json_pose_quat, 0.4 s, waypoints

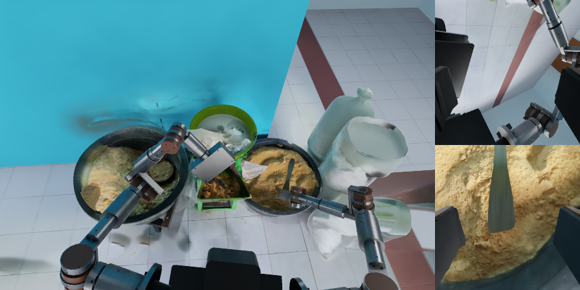R 606 -372 305, 59 -15 -80, -24 -97 0, 61. L 383 6 840, -22 -68 -70, 42 -71 56, 66. Camera -90 40 1741, 57 3 -82, 9 -100 3
{"right": {"position": [0.606, -0.372, 0.305], "rotation": [0.038, 0.941, -0.116, 0.316], "gripper": 0.061}, "left": {"position": [0.383, 0.006, 0.840], "rotation": [0.340, 0.907, 0.165, -0.183], "gripper": 0.066}}

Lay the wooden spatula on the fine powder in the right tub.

{"right": {"position": [0.604, -0.370, 0.302], "rotation": [0.039, 0.940, -0.117, 0.317], "gripper": 0.060}, "left": {"rotation": [0.341, 0.907, 0.165, -0.184], "gripper": 0.067}}
